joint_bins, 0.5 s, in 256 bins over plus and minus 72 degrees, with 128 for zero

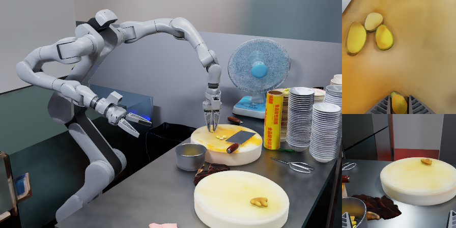R joints -128 5 8 -163 5 -17 6, 335 -255 238, 93 1 -38, 0 -100 -3, 119. L joints -54 25 132 -78 -76 52 -30, 541 192 97, 0 0 -100, -89 -45 0, 19. Camera 992 -1659 875, -33 88 -34, 94 35 0

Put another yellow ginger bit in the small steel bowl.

128 128 128 128 128 128 128 253 124 125 124 125 123 135 130 0
